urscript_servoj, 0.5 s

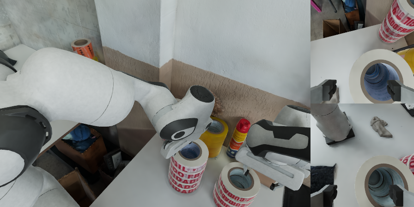R joints 10 -21 -6 -160 6 123 -113, 306 -266 219, -27 10 -96, 37 93 0, 77. L joints -24 -10 -19 -144 8 133 -57, 338 15 263, 9 12 -99, 81 -59 0, 75. Camera -126 -6 873, 73 19 -66, 26 -97 0
servoj([0.1709, -0.3749, -0.1094, -2.7917, 0.1029, 2.1502, -1.9675]) # right
rq_move(4) # right
servoj([-0.4274, -0.1805, -0.3261, -2.5083, 0.1315, 2.3138, -0.9967]) # left
rq_move(11) # left

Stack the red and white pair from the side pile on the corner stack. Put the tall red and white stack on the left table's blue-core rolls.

rq_move(0) # right
servoj([-0.4437, -0.2124, -0.3355, -2.5383, 0.0944, 2.3132, -1.0086]) # left
rq_move(1) # left
